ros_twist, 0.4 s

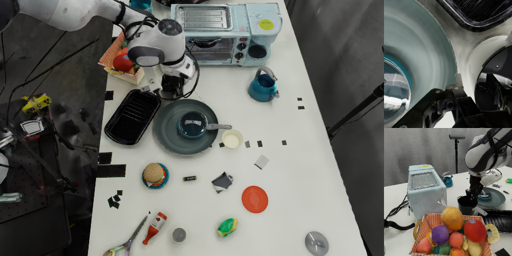R 680 109 66, -1 4 -100, 3 100 4, 36. Camera 519 -478 935, 17 42 -89, 93 -37 1

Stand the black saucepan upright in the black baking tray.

twist: {linear: {x: -0.001, y: -0.004, z: -0.002}, angular: {x: -0.01, y: -0.02, z: 0.00}}
gripper: {position: 0.000}
